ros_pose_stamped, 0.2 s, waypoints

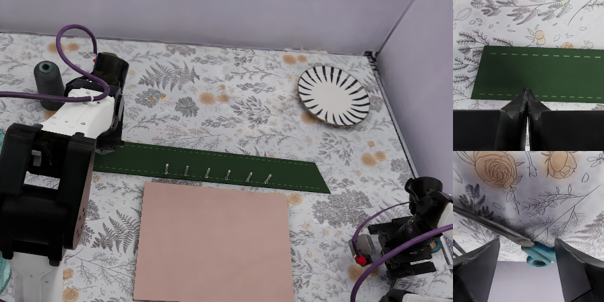R 154 -420 13, 0 -13 -99, 100 7 -1, 67. L 411 214 40, 40 -3 -92, -9 -100 -1, 0. Camera -112 203 858, 52 -25 -82, -13 -97 22
right_pose: {position: {x: 0.1540, y: -0.4196, z: 0.0132}, orientation: {x: 0.680, y: 0.730, z: -0.049, w: 0.043}}
right_gripper: {position: 0.0667}
left_pose: {position: {x: 0.4111, y: 0.2140, z: 0.0398}, orientation: {x: 0.978, y: -0.043, z: 0.205, w: 0.005}}
left_gripper: {position: 0.0000}

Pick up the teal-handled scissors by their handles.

right_pose: {position: {x: 0.1558, y: -0.4206, z: 0.0117}, orientation: {x: 0.690, y: 0.721, z: -0.047, w: 0.044}}
right_gripper: {position: 0.0675}
left_pose: {position: {x: 0.4111, y: 0.2142, z: 0.0399}, orientation: {x: 0.978, y: -0.043, z: 0.205, w: 0.006}}
